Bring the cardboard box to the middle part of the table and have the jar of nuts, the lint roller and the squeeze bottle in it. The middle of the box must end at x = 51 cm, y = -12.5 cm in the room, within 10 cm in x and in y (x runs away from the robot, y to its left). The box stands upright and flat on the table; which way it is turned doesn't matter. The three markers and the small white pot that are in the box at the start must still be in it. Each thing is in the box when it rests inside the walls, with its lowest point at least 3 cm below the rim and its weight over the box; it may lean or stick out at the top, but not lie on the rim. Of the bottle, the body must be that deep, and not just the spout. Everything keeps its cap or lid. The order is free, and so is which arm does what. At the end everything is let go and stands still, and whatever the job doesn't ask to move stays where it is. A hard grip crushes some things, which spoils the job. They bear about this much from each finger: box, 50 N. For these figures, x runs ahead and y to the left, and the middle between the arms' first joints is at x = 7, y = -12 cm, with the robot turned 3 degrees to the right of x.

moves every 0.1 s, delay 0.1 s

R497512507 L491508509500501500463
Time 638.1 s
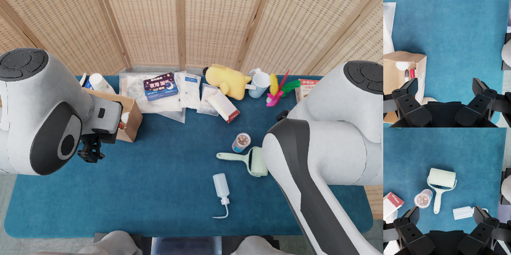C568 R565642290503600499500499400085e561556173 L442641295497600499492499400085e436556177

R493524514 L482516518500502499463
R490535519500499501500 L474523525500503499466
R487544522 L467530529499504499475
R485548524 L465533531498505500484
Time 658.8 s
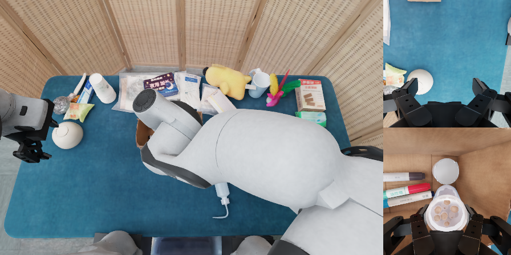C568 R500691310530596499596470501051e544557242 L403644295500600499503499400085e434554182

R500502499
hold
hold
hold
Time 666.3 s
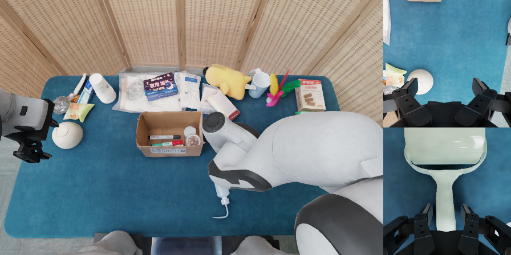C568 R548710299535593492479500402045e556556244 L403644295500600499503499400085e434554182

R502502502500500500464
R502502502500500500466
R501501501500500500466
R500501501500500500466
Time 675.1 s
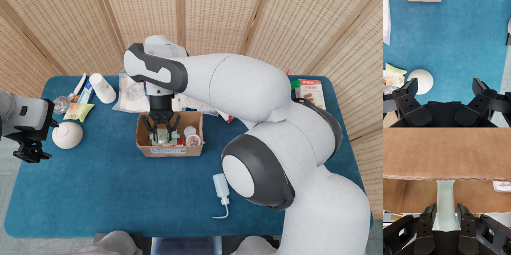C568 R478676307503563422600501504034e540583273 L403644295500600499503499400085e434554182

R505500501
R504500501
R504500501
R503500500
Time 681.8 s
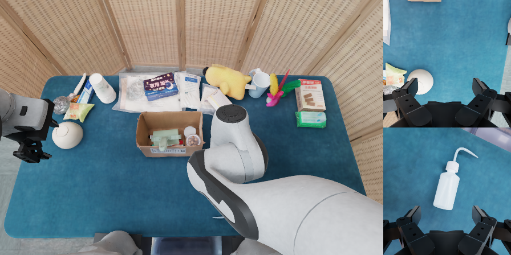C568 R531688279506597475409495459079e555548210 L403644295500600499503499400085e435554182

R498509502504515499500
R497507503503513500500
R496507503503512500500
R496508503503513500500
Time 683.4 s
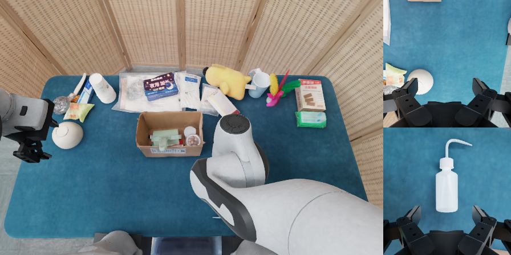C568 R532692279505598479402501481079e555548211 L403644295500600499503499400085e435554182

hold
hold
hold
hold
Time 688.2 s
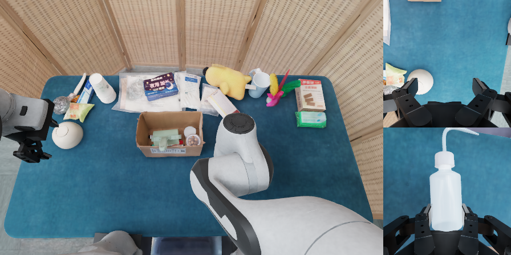C568 R532687277504598479402500481042e555548203 L403644295500600499503499400085e435554182

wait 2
R490491507501493500490
R481482513501486501490
R473474519502481501490
R469468524503478500490
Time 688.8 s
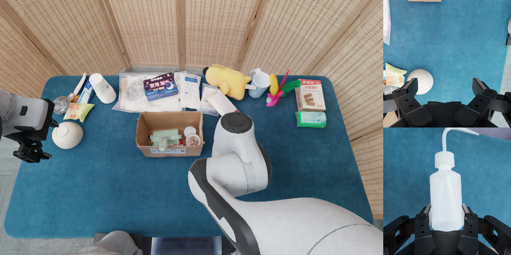C568 R531686277504598480403499477042e555548202 L403644295500600499503499400085e435554182

R469467526503477499490
R470467527503476498490
R471469527502475498490
R471470527502475497490
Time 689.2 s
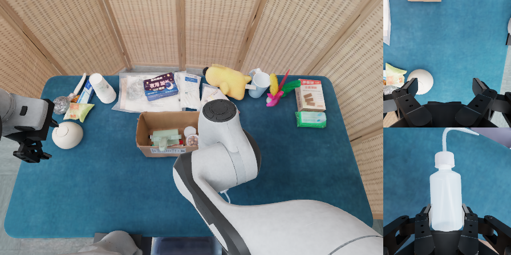C568 R520675283506599484411498454042e556548201 L403644295500600499503499400085e435554182

R471471527501475497490
R470472528501475496490
R468474529500475496490
R466476531500475496490
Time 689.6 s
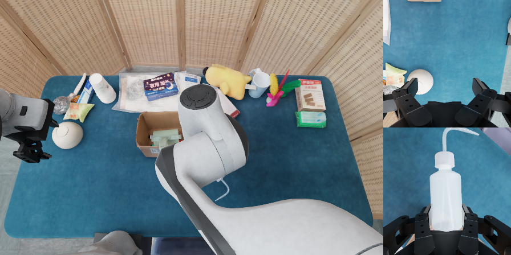C568 R512666289509599489425500434042e555548201 L403644295500600499503499400085e435554182

R464481532499474496490
R462484534499473496490
R460490535499473496490
R458494537499473495490
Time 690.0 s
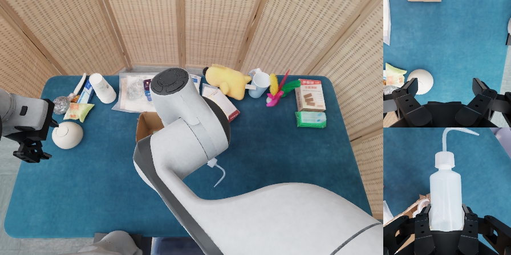C568 R502658295513599493444502417042e554548207 L403644295500600499503499400085e435554182

R457500537498473495490
R456504538498473495490
R455510538498474495490
R455514539498475495490
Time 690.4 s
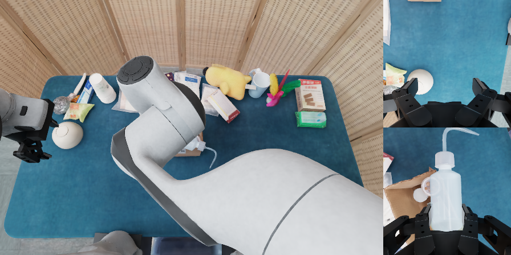C568 R492656303518598497468503405042e551549218 L403644295500600499503499400085e435554182

R455517538498476495490
R454519538498477496490
R455522538497478496490
R456524537497478495490
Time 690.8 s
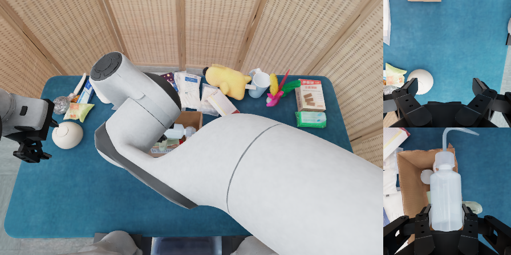C568 R481660311522598501492502400042e546553232 L403644295500600499503499400085e435554182

R464534530498482496490
R470542523499487497490
R478543516499492498490
R483540512500495499490
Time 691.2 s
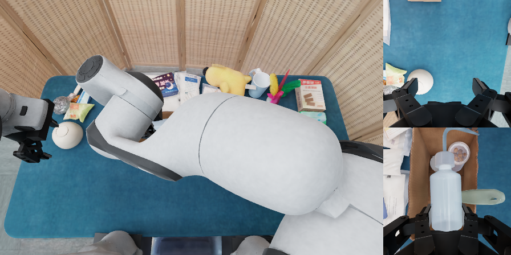C568 R473666316525597502508500400042e541558243 L403644295500600499503499400085e435554182

R485534511501497501490
R487528510503498501490
R488522510503499501490
R490519510504500501490
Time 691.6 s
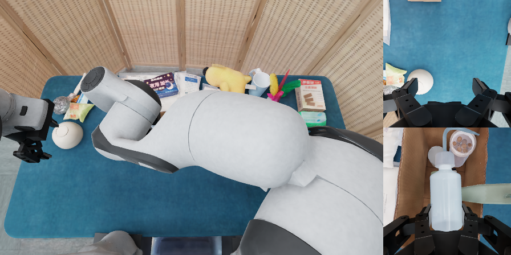C568 R471677315526596500512496401042e539562249 L403644295500600499503499400085e435554182

R491517511504501501490
R491516511504501501490
R492516511504501501490
R492517510504501501490
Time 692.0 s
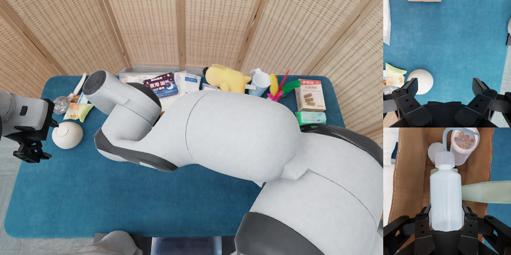C568 R471680315526596500514496401042e538563251 L403644295500600499503499400085e435554182

R492517510504502501490
R492515509504502501490
R492513509504502501490
R492511508504501501490
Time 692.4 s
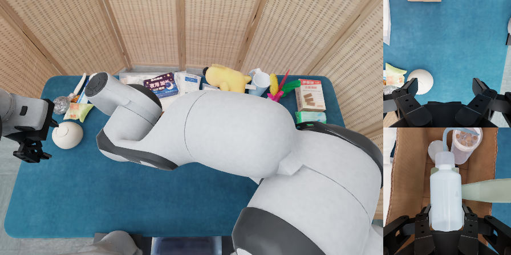C568 R470682316526596500513496401042e538564252 L403644295500600499503499400085e435554182

R492510508504501501490
R492510508504501501490
R493510507504501501490
R494509506503501501490
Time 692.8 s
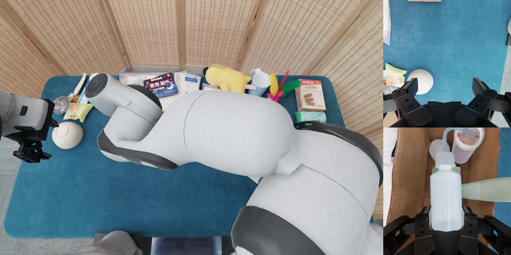C568 R470683317526597502513498401042e537565252 L403644295500600499503499400085e435554182

R495506504
R497503502
R498501501
hold
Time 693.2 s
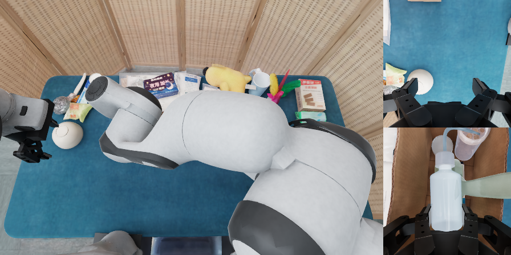C568 R469685318525597503513500401042e537566253 L403644295500600499503499400085e435554182

hold
hold
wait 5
R500498500500500499514
R500498500500500499510
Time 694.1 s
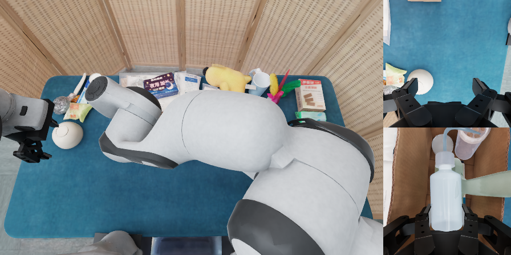C568 R468686318525597503513500401042e537566254 L403644295500600499503499400085e435554182

R501498500500500499510
R501499500499500499505
R497479499
R492459499
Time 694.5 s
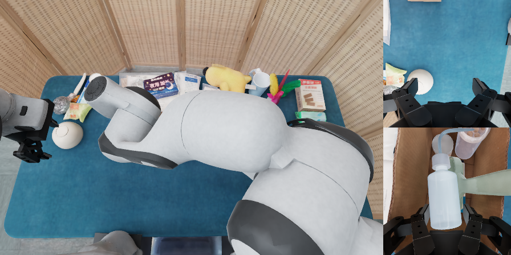C568 R468685318525597504513500401053e537566253 L403644295500600499503499400085e435554182

R491440498
R492427495
R496428493
R500435492
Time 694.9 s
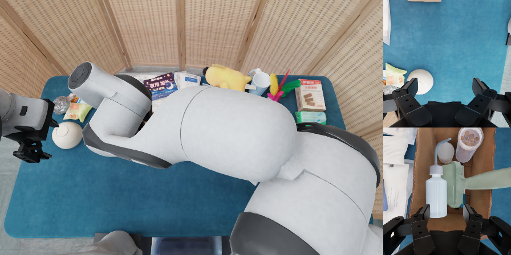C568 R465671319527596504511501401053e537564250 L403644295500600499503499400085e435554182

R502443492498498501532
R502450492497498501532
R502466492497498502529
R501480492497498502520
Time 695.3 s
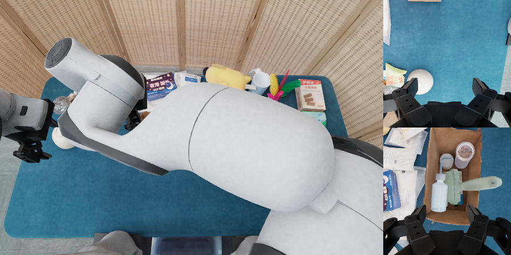C568 R465654320527596506510503401069e539560245 L403644295500600499503499400085e435554182

R501492492496498502511
R502498492496498501500
R502499492496498501500
R501499493496498501500
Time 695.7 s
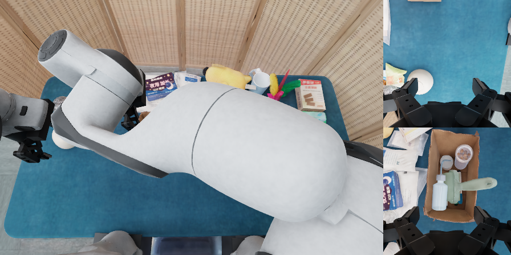C568 R465651319527596505510503401084e539559243 L403644295500600499503499400085e435554182

R501498494497498501500
R502498497
R502497498
R502497499
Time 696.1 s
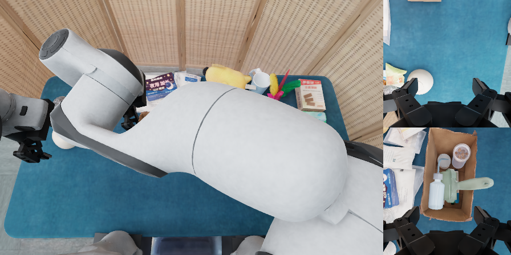C568 R465651318526597503512500401084e539559243 L403644295500600499503499400085e435554182

R502498499
hold
hold
hold
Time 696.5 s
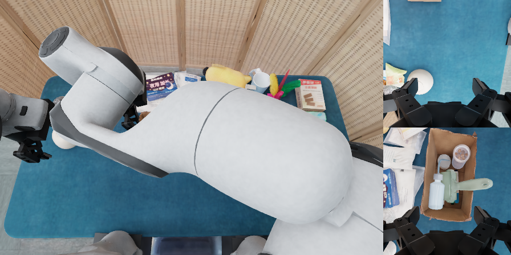C568 R465650318526597503512500401084e540559243 L403644295500600499503499400085e435554182

R501502499
hold
hold
hold
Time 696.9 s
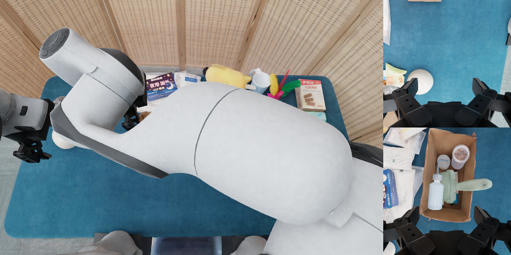C568 R466651317526597503512499401084e540558243 L403644295500600499503499400085e435554182

hold
hold
hold
hold
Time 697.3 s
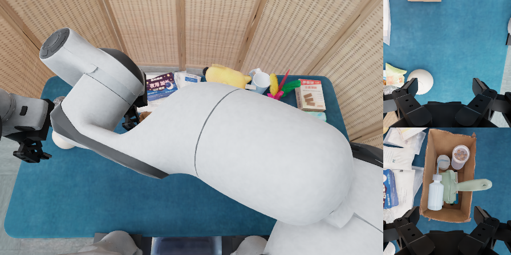C568 R466651317526597503512499401084e540558243 L403644295500600499503499400085e435554182

hold
hold
hold
hold
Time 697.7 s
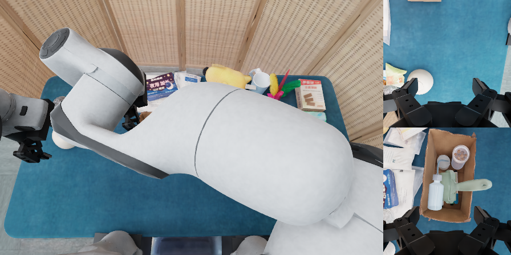C568 R466651317526597503512499401084e540558243 L403644295500600499503499400085e435554182

hold
hold
hold
hold
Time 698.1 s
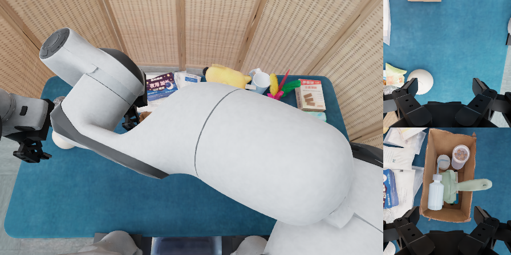C568 R466651317526597503512499401084e540558243 L403644295500600499503499400085e435554182

done
